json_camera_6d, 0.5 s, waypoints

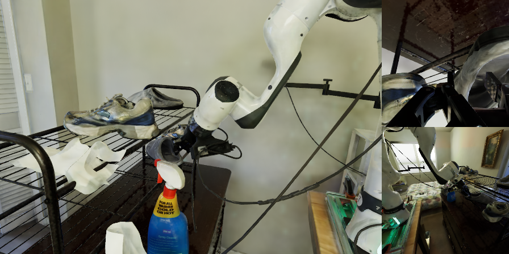R -32 89 859, -37 53 76, -86 11 -49, 47. Camera 529, 4 -96 -27
{"arm": {"position": [-0.032, 0.089, 0.859], "rotation": [0.349, 0.840, -0.416, -0.862, 0.113, -0.495], "gripper": 0.047}}

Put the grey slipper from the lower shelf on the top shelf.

{"arm": {"position": [-0.046, 0.100, 0.876], "rotation": [0.351, 0.836, -0.422, -0.856, 0.103, -0.507], "gripper": 0.046}}
